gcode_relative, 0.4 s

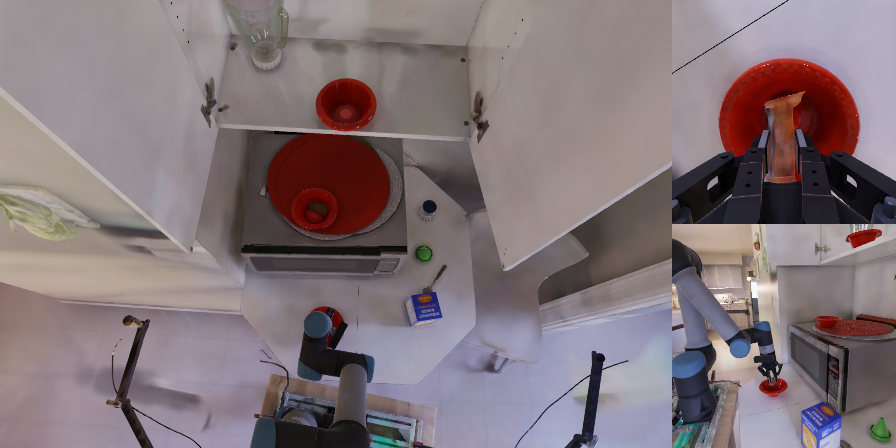R 326 132 83, 12 -3 -99, -94 32 -12, 21. Camera 140 55 1596, 36 7 -93, 19 -98 0

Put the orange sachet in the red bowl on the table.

G91 G1 X0.0 Y0.1 Z-18.8 A0.0 B0.0 C0.0 S0.3
